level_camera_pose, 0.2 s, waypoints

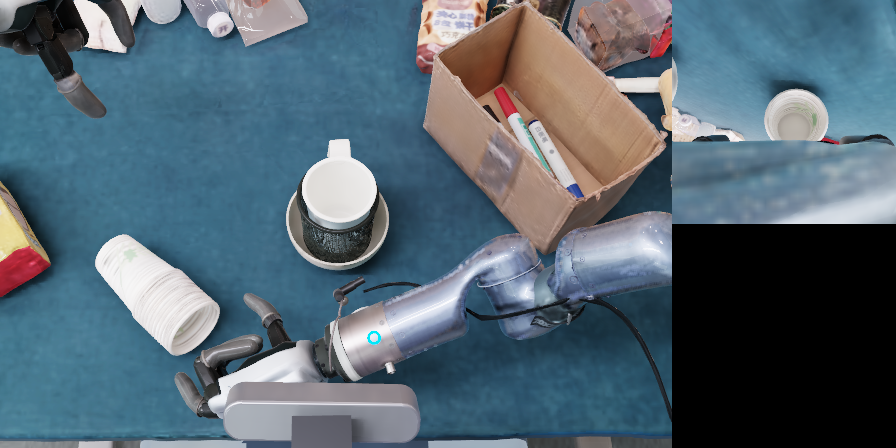R -117 774 224, -47 61 63, -65 24 -72, 93, tips -19 74 135, -30 157 143, -34 76 91, -46 75 79, -60 76 58. L -202 576 417, 63 74 -25, 10 24 97, 85, tips 6 77 133, 18 154 138, 25 79 87, 42 76 78, 55 79 64. Camera 859, 1 91 42, 100 -1 0
R471693306453561563435524428093t500500500i500500500m500500500r500500500l500500500 L449644354563574475510524597085t500500500i500500500m500500500r500500500l500500500

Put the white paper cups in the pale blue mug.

R468695307451559564436525427100 L449644354563574475511524597092t500501499i500499500
